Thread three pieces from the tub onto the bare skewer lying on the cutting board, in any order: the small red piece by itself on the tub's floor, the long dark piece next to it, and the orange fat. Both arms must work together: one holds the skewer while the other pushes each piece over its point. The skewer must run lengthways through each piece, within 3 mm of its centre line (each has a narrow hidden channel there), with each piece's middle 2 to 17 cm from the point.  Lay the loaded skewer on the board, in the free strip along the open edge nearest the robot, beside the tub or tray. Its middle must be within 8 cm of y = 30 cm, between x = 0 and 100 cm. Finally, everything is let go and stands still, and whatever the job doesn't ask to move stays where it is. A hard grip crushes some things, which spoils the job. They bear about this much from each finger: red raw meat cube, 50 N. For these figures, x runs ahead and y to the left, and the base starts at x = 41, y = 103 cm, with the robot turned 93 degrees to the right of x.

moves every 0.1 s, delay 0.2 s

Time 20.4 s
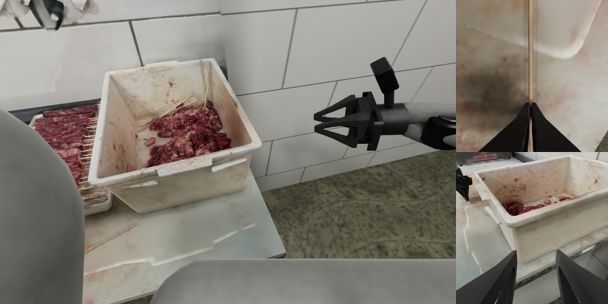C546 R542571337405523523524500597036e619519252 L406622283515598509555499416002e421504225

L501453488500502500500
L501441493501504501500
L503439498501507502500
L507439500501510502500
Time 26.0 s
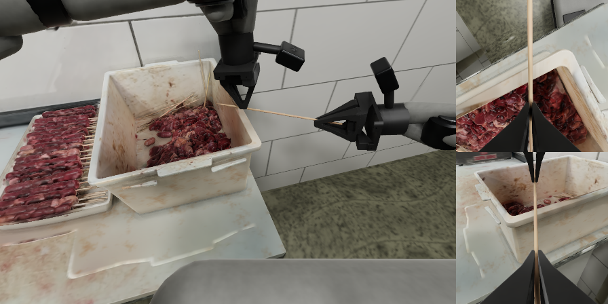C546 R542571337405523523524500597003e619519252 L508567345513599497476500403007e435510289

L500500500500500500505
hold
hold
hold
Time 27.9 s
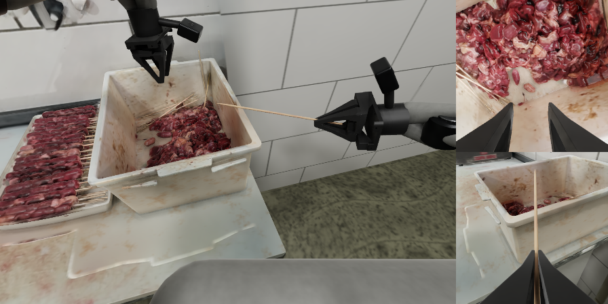C546 R542571337405523523524500597003e619519252 L461567373508600498487499401032e432511286

L481545513501495502500
L488552508501496502500
L489556505500495502500
L489556503499495503500
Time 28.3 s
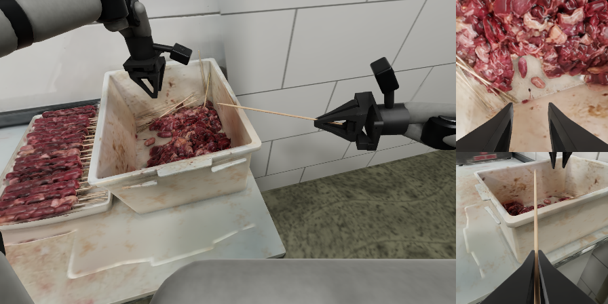C546 R542571337405523523524500597003e619519252 L453582380505600500493500400032e433518291

L490553502500495503500
L493541503500496502500
L494533502500497501500
L495521502
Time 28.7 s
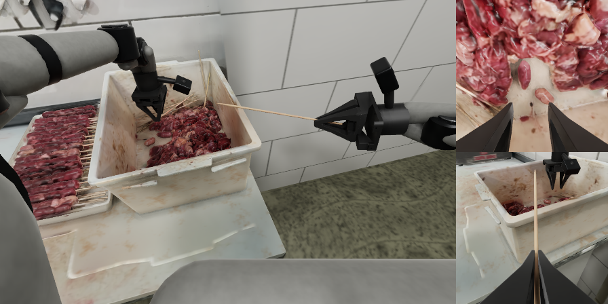C546 R542571337405523523524500597003e619519252 L450602381502600500499500400032e434527294

L497514502500498501500
L497506502
L499502502
L498500502
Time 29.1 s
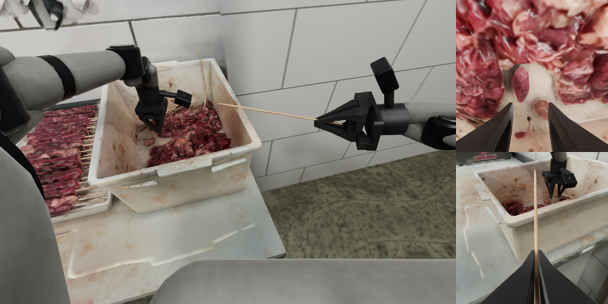C546 R542571337405523523524500597003e619519252 L448611381501600498502498400032e435531296

L498500502
L498499502
L498500502
L499500502
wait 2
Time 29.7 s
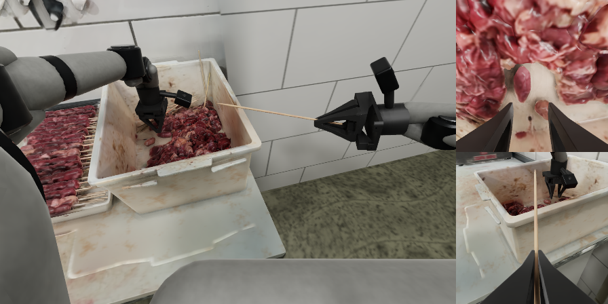C546 R542571337405523523524500597003e619519252 L448611381501600499502499400032e435531296

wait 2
L501504501
L502509503501501500500
L503513503
L504513502
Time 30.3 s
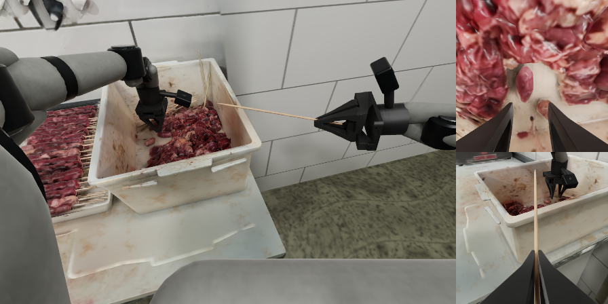C546 R542571337405523523524500597003e619519252 L448611382500600500503500400032e435532296

L504509502
L503507501
L502506500
L501507500
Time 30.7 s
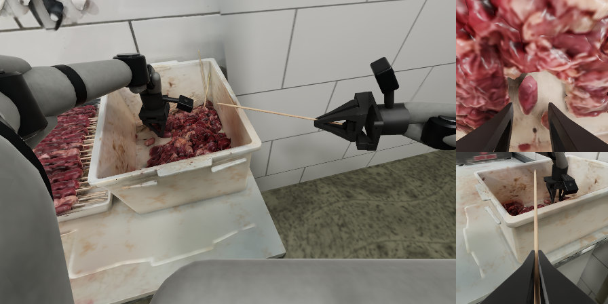C546 R542571337405523523524500597003e619519252 L449616383500600500503500400032e437534298

L501505500
L502505500
L502505500
L502506500
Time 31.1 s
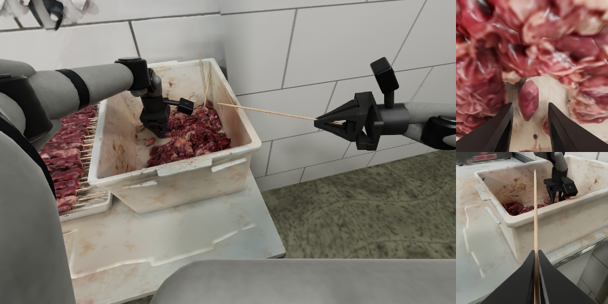C546 R542571337405523523524500597003e619519252 L448618383500600500503500400032e437536298

L501503500
L501501500
hold
hold
